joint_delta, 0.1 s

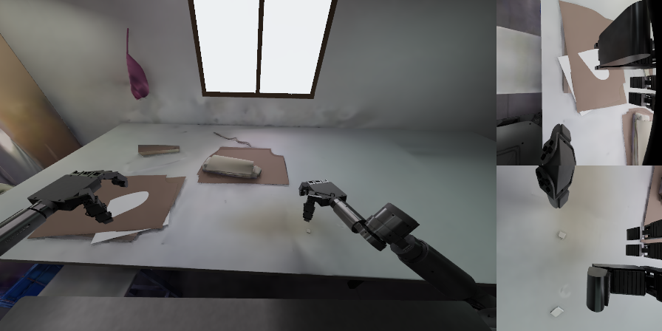R joints -82 70 -137 123 145 60 50, 497 -272 112, -6 16 -98, -91 40 13, 121, tips -60 -29 152, -101 -167 146, -76 -186 143, -6 -90 64. L joints -164 -3 -132 -140 -116 -72 61, 404 476 235, 2 -16 -99, 91 41 -5, 123, tips -61 49 146, -93 189 127, -70 212 122, -11 105 32. Torso joints 32. Base. Camera 52 -1 681, 79 0 -61, 1 -100 1

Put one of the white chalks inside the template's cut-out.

R500500500500500500500503t500500500i501501500m500500500r500500501 L500500500500500500500501t500501500i500500500m500500500r500500501 B490500500
